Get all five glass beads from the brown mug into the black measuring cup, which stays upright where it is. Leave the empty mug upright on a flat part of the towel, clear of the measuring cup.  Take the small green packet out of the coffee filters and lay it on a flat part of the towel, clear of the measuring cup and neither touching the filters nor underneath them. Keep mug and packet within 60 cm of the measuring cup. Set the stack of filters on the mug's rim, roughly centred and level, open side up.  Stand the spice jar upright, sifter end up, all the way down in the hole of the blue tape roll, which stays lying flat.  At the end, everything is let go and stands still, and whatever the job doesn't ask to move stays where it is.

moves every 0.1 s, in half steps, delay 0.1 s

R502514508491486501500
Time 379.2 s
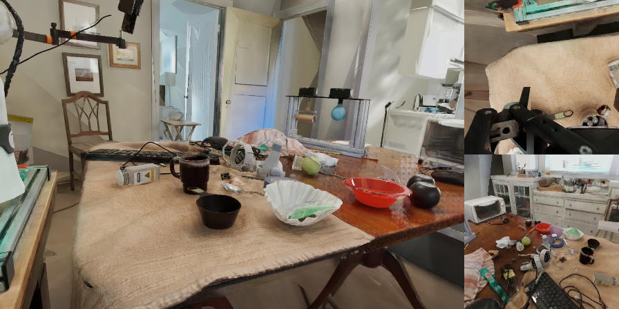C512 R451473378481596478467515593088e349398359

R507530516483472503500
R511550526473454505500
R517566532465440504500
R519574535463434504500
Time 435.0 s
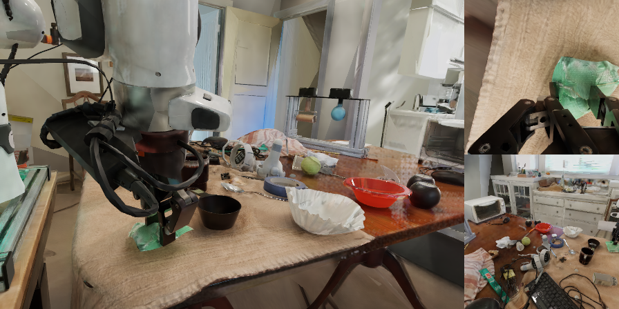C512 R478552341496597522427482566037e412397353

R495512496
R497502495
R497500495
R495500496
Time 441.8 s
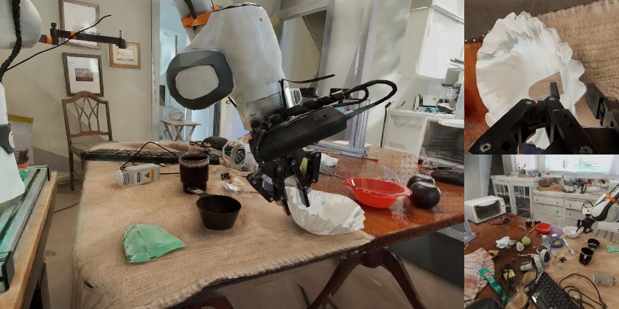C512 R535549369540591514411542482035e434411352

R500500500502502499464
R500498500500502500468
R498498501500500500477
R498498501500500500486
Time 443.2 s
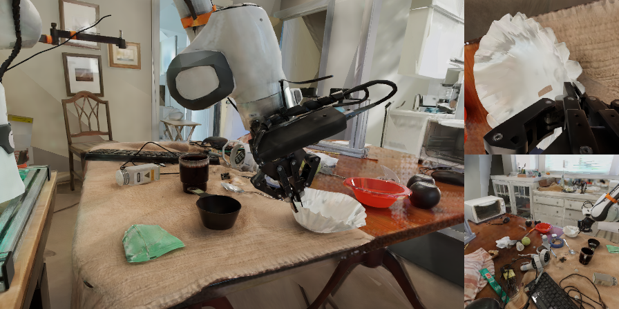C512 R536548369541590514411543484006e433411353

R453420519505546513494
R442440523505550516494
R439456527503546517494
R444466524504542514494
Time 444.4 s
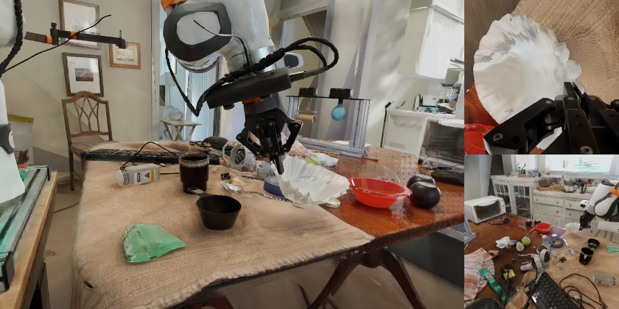C512 R525534377532595498414530543006e419398373

R386446575509570518494
R369442585506564515494
R358440589504558511494
R350444592500542507494
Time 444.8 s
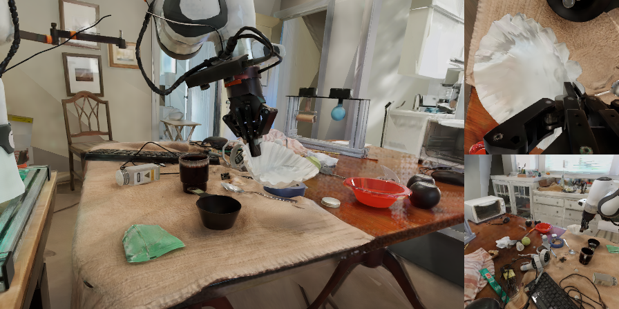C512 R513528390522597492432521570006e409394376

R346448594498532504494
R345456595491516496494
R345462592486504492494
R346470589477494486494
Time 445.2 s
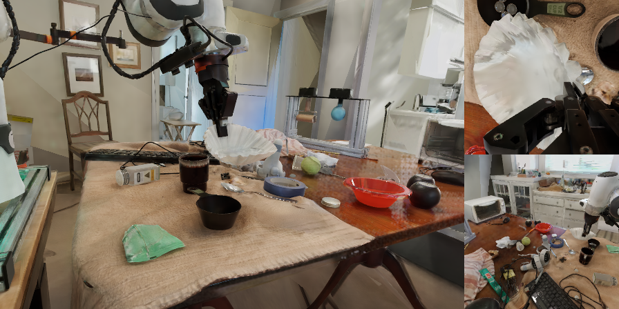C512 R494522406520597487443523579006e394390375

R349476587471488482494
R377490564471488482494
R407502544475490485494
R447504513482494490494
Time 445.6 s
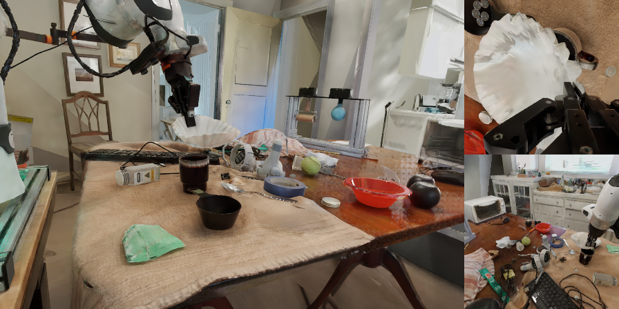C512 R474520422530593477441537572006e382389375

R474502495490498494494
R489498486495500499494
R493496484
R494494485
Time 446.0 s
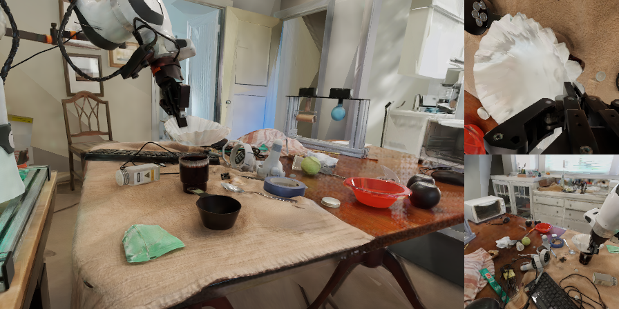C512 R470521424533591474441542569006e381389376

R494494485
R493494488
R494494490
R494496494
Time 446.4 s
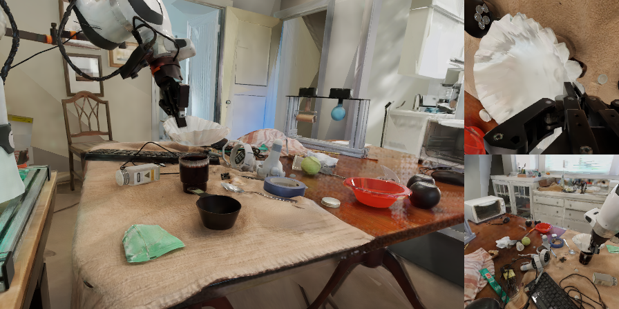C512 R469521423533590472441542569006e380389376

R496496498
hold
hold
hold
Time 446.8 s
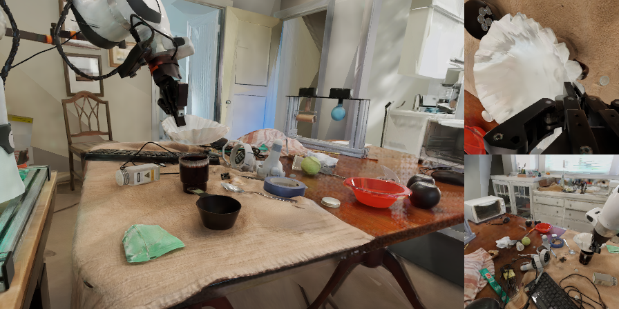C512 R469520422533590472442543569006e379389375

R498502504
R499502503
hold
hold
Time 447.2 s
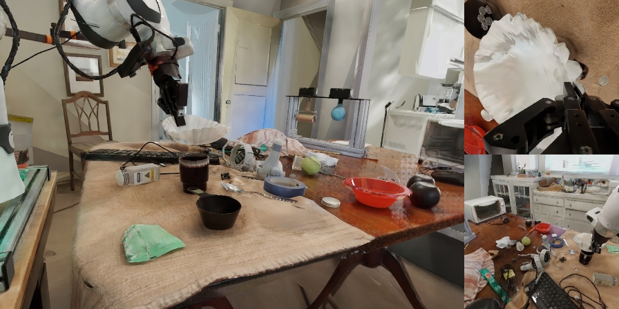C512 R469520422533590472441543568006e379389375

hold
R501520495505500497494
R505538488512500493494
R505542488512500493494
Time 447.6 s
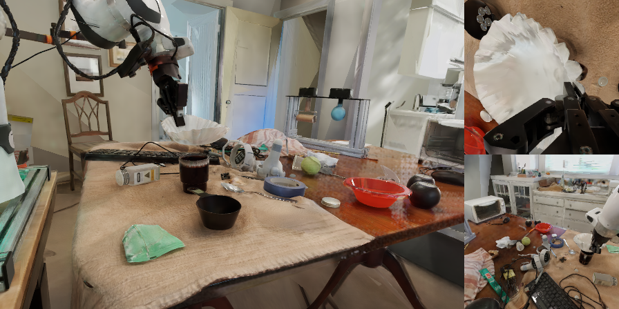C512 R469520422533590473441543569006e379389375

R504542491510502494494
R503534501508502498494
R505528509508502498494
R506522510506500499494
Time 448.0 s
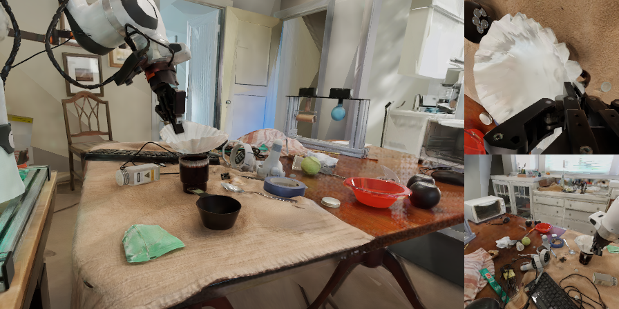C512 R469525419535590475442542570006e380389376

R505518509
R505514509
R505512509
R505512509
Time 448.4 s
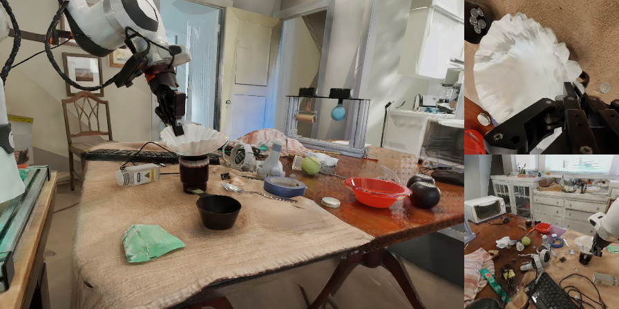C512 R469526419535590476441541570006e381389376

R505512509
R504512507
R503510505
R502504503
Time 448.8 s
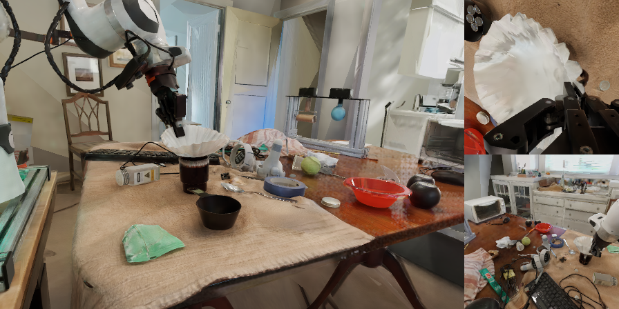C512 R469527420536591477442541570006e382389377

hold
R502498503
R502498503
R504498502
R503498501
R503498501
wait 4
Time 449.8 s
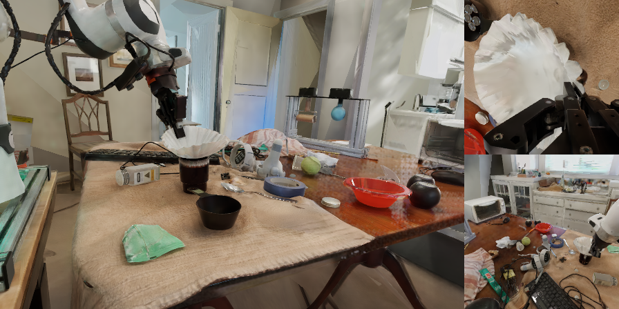C512 R469527421536591478442540571006e383389377

hold
R500500500500500500540
R500500500500500500540
R500500500500500500540
R500500500500500500540
